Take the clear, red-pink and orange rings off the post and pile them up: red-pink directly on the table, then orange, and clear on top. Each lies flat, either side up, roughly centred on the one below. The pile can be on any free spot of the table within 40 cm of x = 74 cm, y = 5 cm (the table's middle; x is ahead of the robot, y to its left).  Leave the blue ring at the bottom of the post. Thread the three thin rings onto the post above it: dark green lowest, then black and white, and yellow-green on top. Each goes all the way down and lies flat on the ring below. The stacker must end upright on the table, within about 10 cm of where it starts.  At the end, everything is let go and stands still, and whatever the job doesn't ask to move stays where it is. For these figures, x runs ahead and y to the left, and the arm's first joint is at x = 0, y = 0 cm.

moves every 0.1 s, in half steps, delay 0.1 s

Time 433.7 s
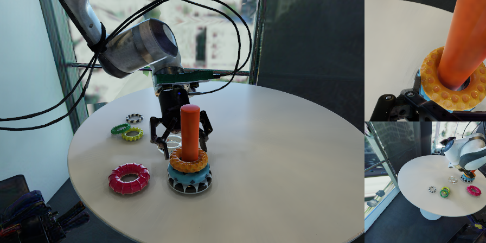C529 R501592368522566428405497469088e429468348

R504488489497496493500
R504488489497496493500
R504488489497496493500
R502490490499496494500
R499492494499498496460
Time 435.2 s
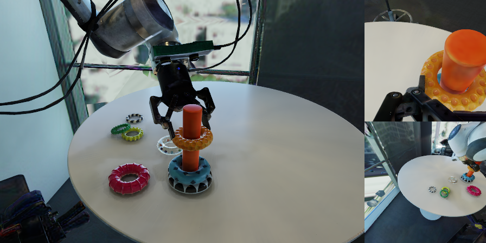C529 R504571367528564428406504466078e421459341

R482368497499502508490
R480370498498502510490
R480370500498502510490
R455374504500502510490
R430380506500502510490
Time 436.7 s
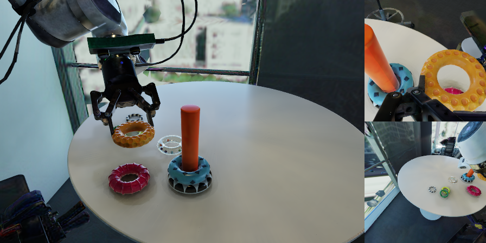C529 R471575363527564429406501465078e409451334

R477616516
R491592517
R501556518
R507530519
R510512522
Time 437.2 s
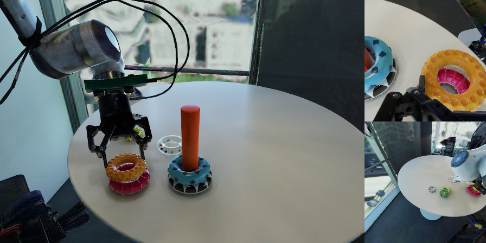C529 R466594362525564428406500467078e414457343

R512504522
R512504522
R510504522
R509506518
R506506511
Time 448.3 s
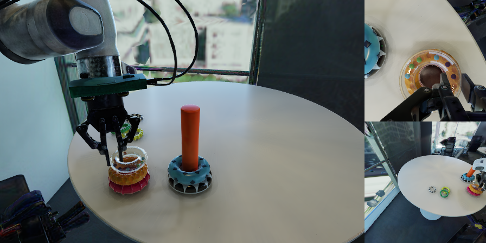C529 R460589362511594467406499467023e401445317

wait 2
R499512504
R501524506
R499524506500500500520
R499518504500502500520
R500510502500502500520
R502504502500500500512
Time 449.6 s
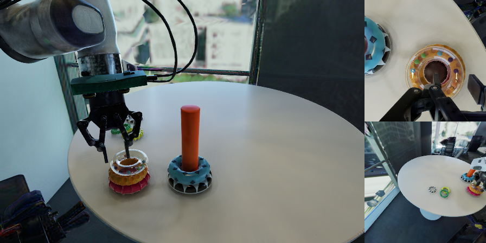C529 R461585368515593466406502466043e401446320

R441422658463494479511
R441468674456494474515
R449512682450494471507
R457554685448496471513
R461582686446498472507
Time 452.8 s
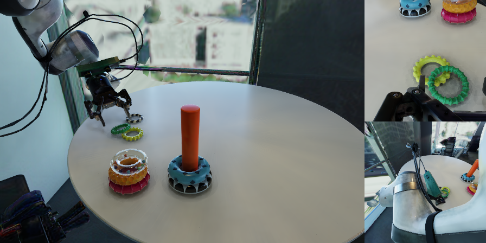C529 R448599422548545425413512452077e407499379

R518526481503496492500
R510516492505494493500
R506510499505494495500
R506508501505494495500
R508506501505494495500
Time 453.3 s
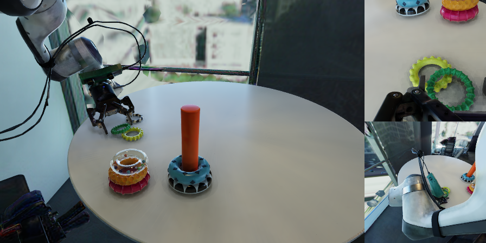C529 R450602420548544424413512452077e408499379

R506504501505494495471
R506502503505494495471
R504500501503494494474
R502496500503496496484
R500496500502496498485
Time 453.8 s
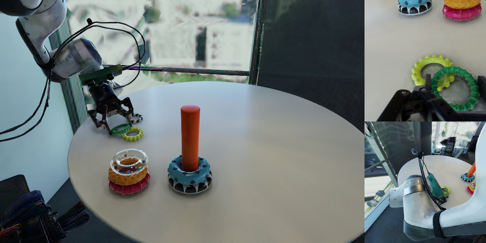C529 R450602420550544425414514451064e408498379

R500498500502496498485
R505470493504500499485
R510442488504504501490
R526402470508516503490
R537372454509526506490
R546352433510538510490
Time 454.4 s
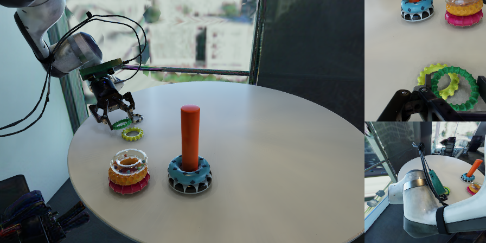C529 R454593419548546425412517455064e410492375

R551344420510544514490
R555346410511548516490
R555350406511550516490
R558362401511550518490
R561372399513550519490
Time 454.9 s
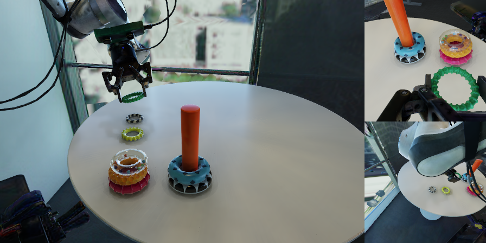C529 R466568406524553419403515482064e417477364

R568392392513552519490
R575410387513552519490
R584440383513552519490
R592466382515550519490
R591490388513542517490
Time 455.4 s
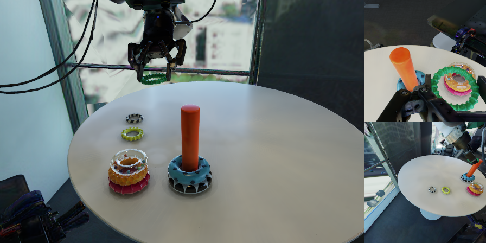C529 R483550385493561421402509516064e425468351

R592504396511534516490
R574512424510522512490
R562518448508512510490
R535516484507506507490
R517512509505502505490
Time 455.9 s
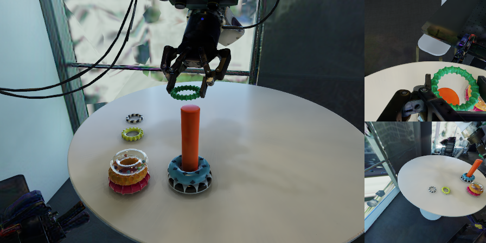C529 R499550363474563427406503535064e433467343

R506508521505498505490
R504506525505498505490
R504506525505498505490
R504504523505500505490
R505504519
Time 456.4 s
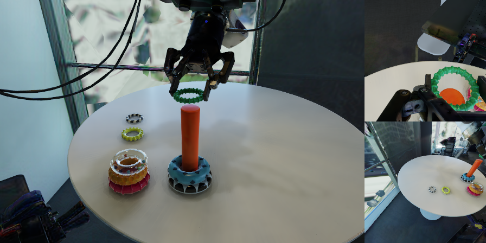C529 R500551363474564427407502535064e434468342

R504502511
hold
hold
R497496495
R495496495
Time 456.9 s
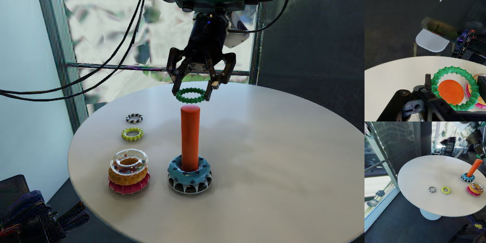C529 R501552365473565429406500535064e435469344

R496496497
R496498497
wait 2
R496510497
R497522495
R499536496
R503548496
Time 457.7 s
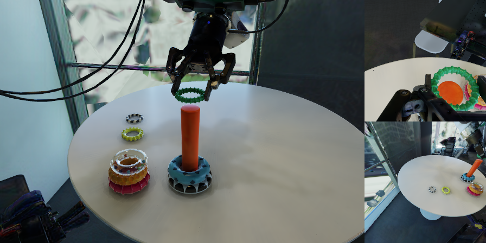C529 R501552365472564428407499536064e436470344

R502556498
R502558498
R502562498
R500566498
R500590498
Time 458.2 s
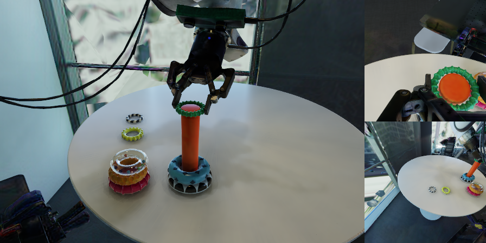C529 R501561365471563428406498535064e438473346

R500612498501500494490
R498632498
R498644498
R495634495
R495618495
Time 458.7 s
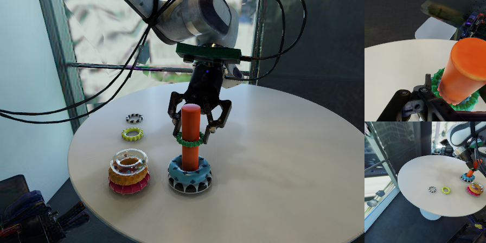C529 R501579365472563427406498534064e441478348

R494578497503502494490
R496542499503502494490
R498516502503502494490
R500504502503502494490
R500504502503502494490
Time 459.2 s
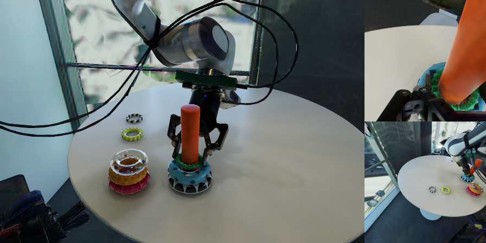C529 R501591364472562427406498534064e443484350

R500504502503502494490
hold
R496500497
R494500497
R494498497
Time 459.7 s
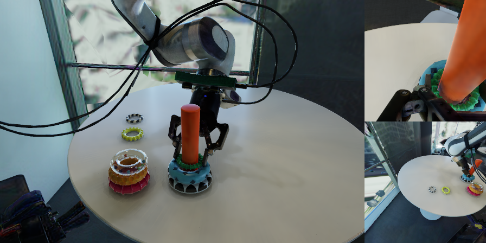C529 R501592365473564428406500535064e443483350

R494498497
R496498497
hold
hold
hold
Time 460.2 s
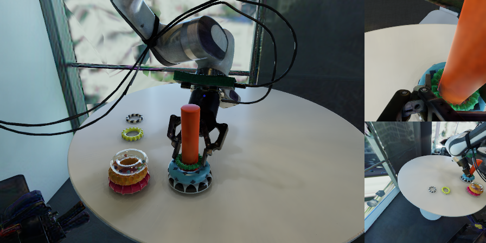C529 R501591364473564428406500535064e443482350

hold
hold
hold
hold
R500504500500500500514
R500508500500500500514
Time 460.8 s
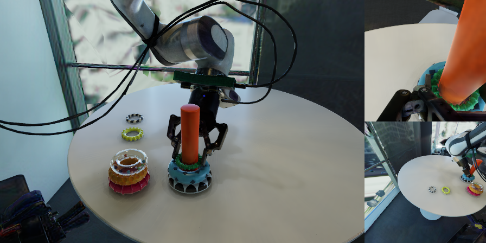C529 R500591364473564428406500535064e443482349

R500508500500500500514
R502506500500500500506
R510482522
R519460544
R522430581500506500500
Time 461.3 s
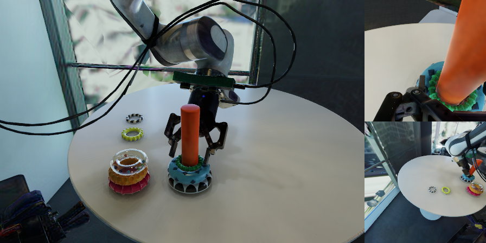C529 R501591366473565428406500535078e443483350

R522406607500510502500
R496412635498526502500
R473430652498540502500
R435474649495558503500
R408510640495570503500
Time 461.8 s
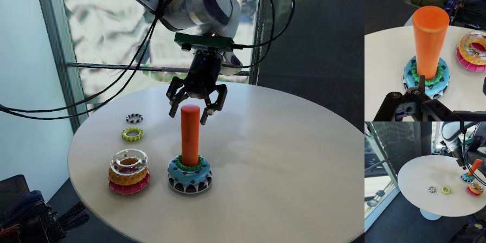C529 R498573384464566434413500548078e443488354

R396538630495578503500
R393544623495582503500
R400540627495584505500
R411536635497584504500
R426538643497586504500
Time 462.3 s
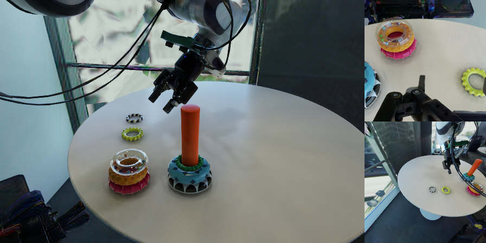C529 R476579413433565465453499588078e446498357

R433540647495586503500
R439546635495582503500
R440550621495578503500
R445552582495566503500
R449550548495554503500
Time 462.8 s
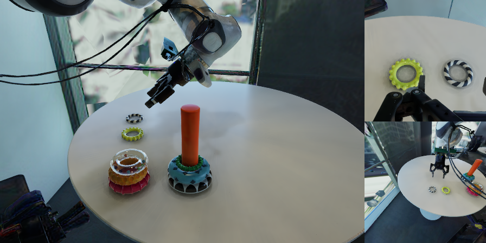C529 R467587440424565502500498600078e446497357

R461532513493532503500
R472514495496516501500
R481500491496506499500
R489496492
R491496494
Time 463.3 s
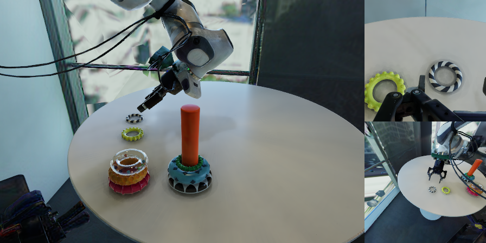C529 R463592444424564514519500598078e444491356

R491500494
R492502497
R496504497
hold
hold
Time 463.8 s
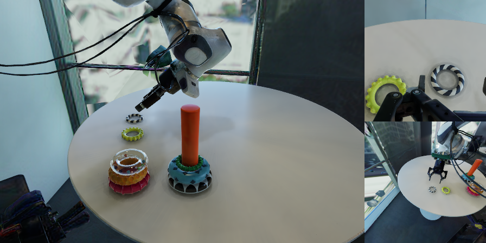C529 R461592444424564514519501598078e443490355

hold
hold
hold
hold
hold
R489516504
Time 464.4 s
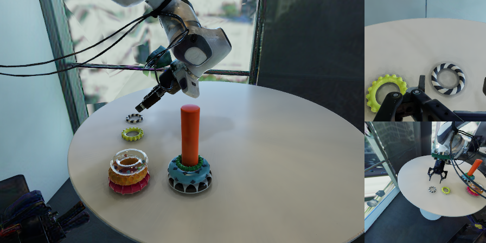C529 R462592444425564514519501598078e442490356

R476532508
R464552510
R455564512
R455566512
R457564513
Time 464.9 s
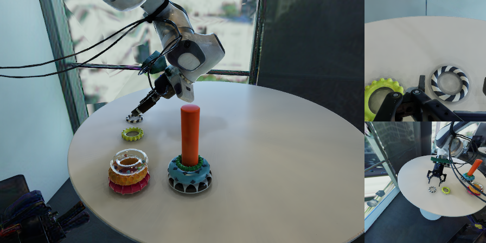C529 R456599445425565514518501598078e441490357

R472548511
R482534509
R493520507
R499512508
R499508508
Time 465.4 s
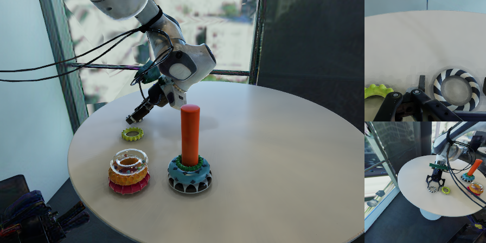C529 R452604445425565513518501598078e440492359

R499508508
R499506508504500503471
R501504506504500503471
R501504506504500503474
R501502506501502504483
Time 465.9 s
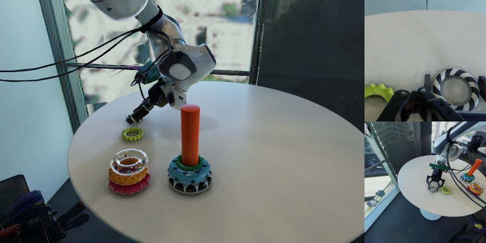C529 R452605445425565513518500598062e440492359

R501502506502502502490
R501502506502502502490
R505474497502496502490
R510448488502490502490
R523408463500474502490
R535376439498460502490
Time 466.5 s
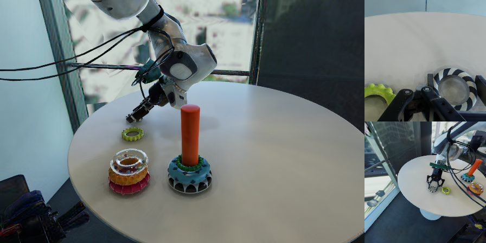C529 R453601445424564512515499599059e441491358

R549356417498446500490
R560352405498440498490
R566356394496434497490
R569364388497430495490
R574374383495428495490
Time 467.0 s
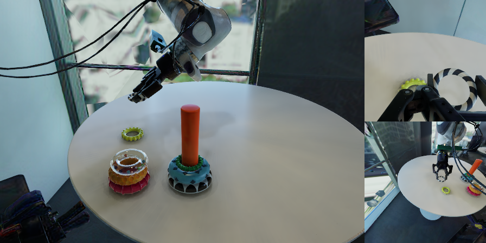C529 R462574428424563485479497598059e442488355

R578380382495426495490
R585392375495426495490
R590404372497426495490
R595428365494426497490
R597440357494426497490
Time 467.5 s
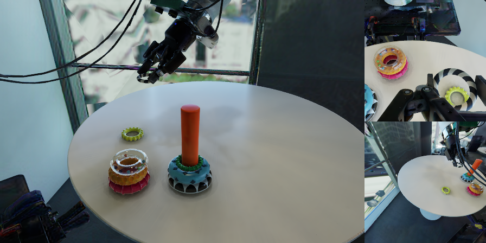C529 R476555405440565453436497577059e442486354

R596456348494428497490
R591466340494432497490
R586478336494440497490
R580486333494448497490
R565494351494464497490
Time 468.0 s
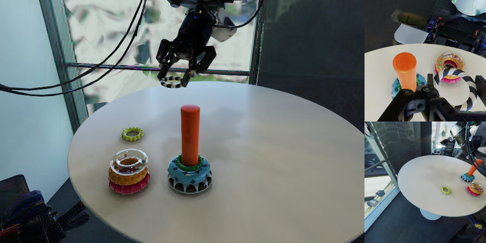C529 R493551383462565434412498548059e440480350

R549498373494476497490
R528496413497486495490
R514492446497490495490
R505486470495492493490
R505484481495494493490
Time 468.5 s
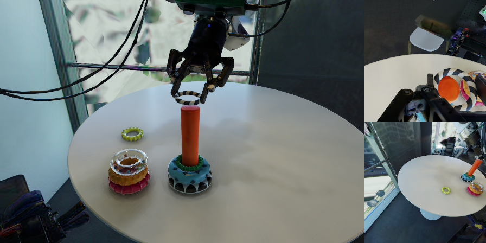C529 R500553367469565430407496538059e438471343

R509484485495494493490
R511484486495496491490
R508486487497496493490
R503490492
R501494496
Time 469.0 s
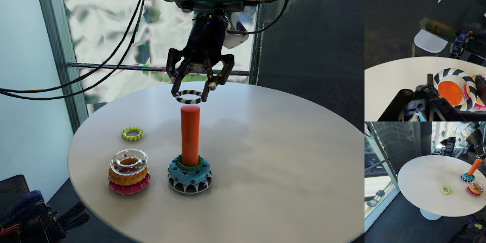C529 R500551365472564429406499535059e436469342

hold
hold
R502504500
R502504500
hold
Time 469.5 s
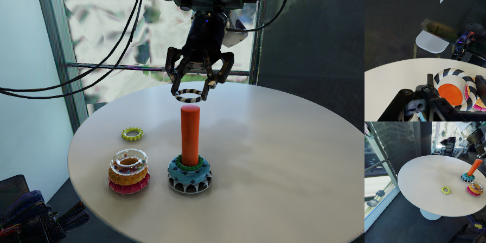C529 R500551364473564428406500535059e435468342

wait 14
R502498502
R505510505
R507524505
R505536505
R504542503
R500544500
R500542500
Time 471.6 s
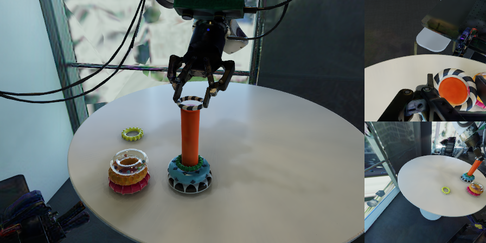C529 R501556365473564428406500535059e437470343

R498544498
R496548497
R495572495
R493592495
R491612492
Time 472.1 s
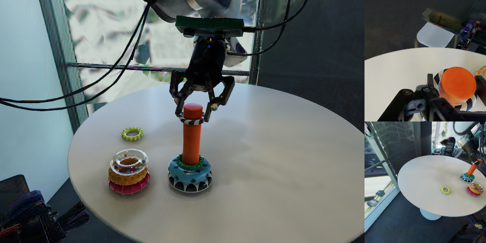C529 R502567366474565428406500534059e440475345

R490624490
R488614490
R486600489
R487560492
R491528494
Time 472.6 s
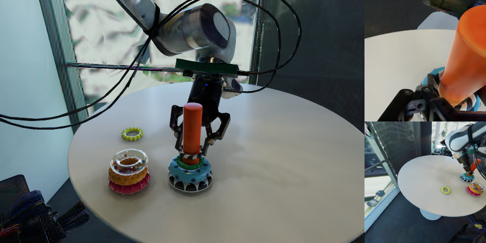C529 R502588365474564428406500534059e443481348

R493504495
R492496497
R492496497
R492496497
R492496497
R493496495
R491496494
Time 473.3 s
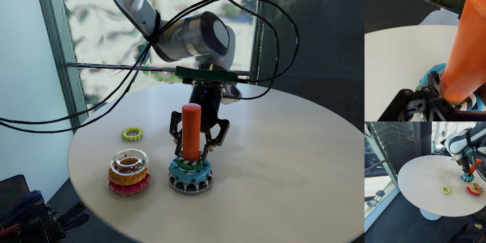C529 R502589365474564428406500535059e444482348

R493496495
R492496497
R496498499
hold
hold
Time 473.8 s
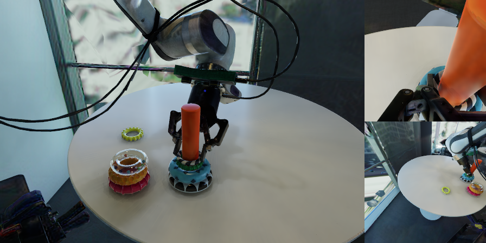C529 R501588365473564428406500535059e443481348

hold
hold
R500504500500500500525
R500508500500500500525
R500508500500500500524
R500506502500500500516
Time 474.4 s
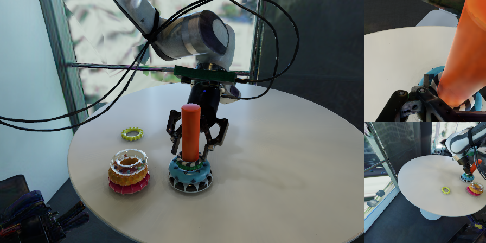C529 R500589364473564428406500535077e443481348

R510482526500500500507
R518458550
R511444597498490500500
R502440638498480502500
R474470668498466502500
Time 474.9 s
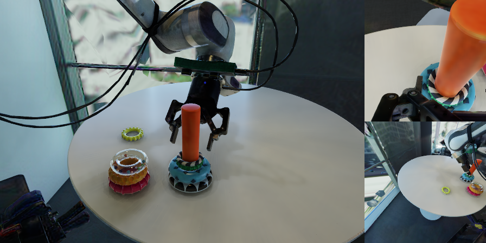C529 R501584371475566429406501534084e442482350

R454502681495456503500
R428530668491448503500
R412542651489444502500
R396546630490442500500
R388540616492442501500
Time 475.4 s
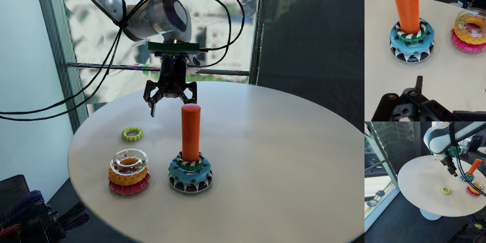C529 R485584403494566425400500508084e433488363

R384536603494444499500
R382534591496444499500
R401528568496452499500
R422524551496460499500
R463514526496474499500
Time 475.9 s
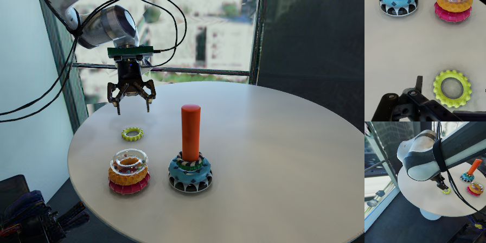C529 R459590422518565426403500476084e419490371

R496506509498484498500
R518502501498492498500
R525500498
R523498498
R520498500498494500500
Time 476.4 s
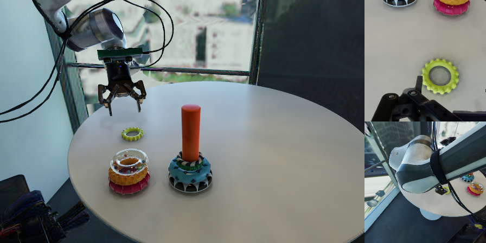C529 R454592424523565427405500469084e416490373

R514500500
R506500501
hold
hold
hold
